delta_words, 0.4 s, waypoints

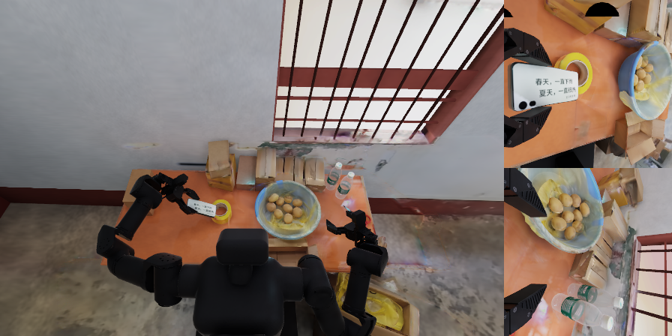R 396 1213 561, -34 58 74, 92 3 40, 108. L -292 1240 631, 59 81 -9, 0 -10 -99, 73. Camera 1388, -1 82 57, 100 1 0

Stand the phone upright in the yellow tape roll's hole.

L right 62 up 44 away 30 tipaway 2 cw 5 tipleft 24 close 41
